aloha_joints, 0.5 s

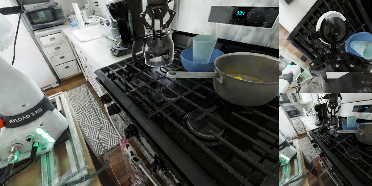R joints -16 -2 14 -130 3 127 128, 511 -8 188, -1 3 -100, 76 -65 -3, 23. Camera 152 -463 356, 36 70 -61, 83 -54 -13
[-0.273, -0.035, 0.245, -2.267, 0.053, 2.219, 2.237, 0.26]

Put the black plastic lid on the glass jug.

[-0.274, -0.032, 0.257, -2.261, 0.073, 2.217, 2.234, 0.00]
